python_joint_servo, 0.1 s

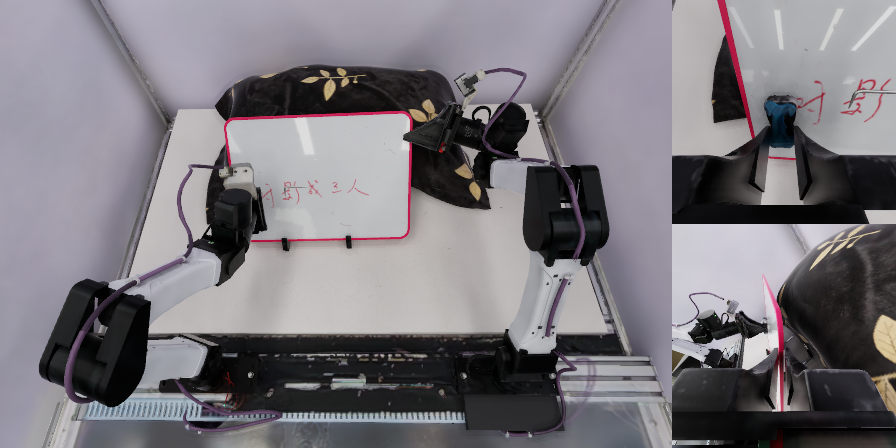R joints 1 121 74 59 -69 49, 474 -124 216, 32 94 8, 75 -21 -62, 8. L joints -19 76 30 17 -20 -11, 354 239 101, 88 6 -47, 7 -100 0, 27. Camera -111 13 855, 49 3 -87, 1 -100 -3
right.servo_j([0.019, 2.119, 1.296, 1.024, -1.209, 0.860])
right.gripper.move(0.008)
left.servo_j([-0.328, 1.334, 0.521, 0.291, -0.348, -0.187])
left.gripper.move(0.027)

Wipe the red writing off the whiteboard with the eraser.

right.servo_j([0.021, 2.119, 1.297, 1.023, -1.217, 0.858])
right.gripper.move(0.002)
left.servo_j([-0.392, 1.406, 0.619, 0.305, -0.358, -0.193])
left.gripper.move(0.020)
